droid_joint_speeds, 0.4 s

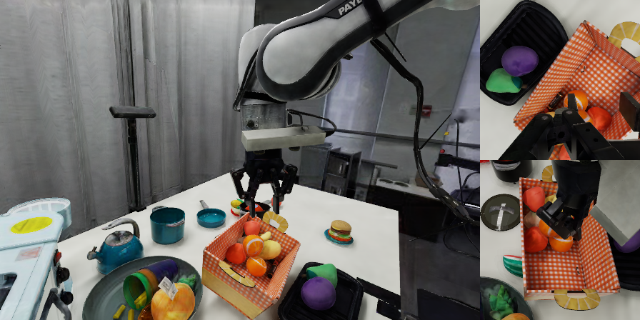R joints -4 3 8 -121 -1 118 47, 520 35 254, -12 0 -99, 67 74 -9, 48. Camera 317 446 486, 53 -80 -27, -82 -57 7

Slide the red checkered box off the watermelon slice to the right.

[0.02, 0.31, -0.06, 0.16, 0.20, 0.46, 0.84, 0.45]
